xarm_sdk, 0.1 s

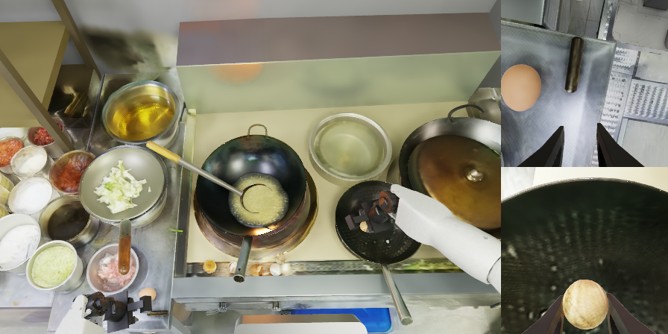R 571 -303 104, 2 15 -99, 96 29 6, 34. L 286 436 108, 5 -27 -96, -98 -18 0, 28. Camera 73 54 1372, 50 2 -87, 0 -100 -2
right.set_servo_cartesian([571.2, -302.5, 104.0, 176.5, -8.2, 107.4])
right.set_gripper_position(326)
left.set_servo_cartesian([285.9, 436.2, 108.2, -179.9, -15.9, -79.4])
left.set_gripper_position(261)

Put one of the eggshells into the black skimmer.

right.set_servo_cartesian([593.1, -341.1, 64.6, 178.4, -5.8, 117.4])
right.set_gripper_position(307)
left.set_servo_cartesian([286.0, 436.3, 108.2, -179.9, -15.8, -79.3])
left.set_gripper_position(264)
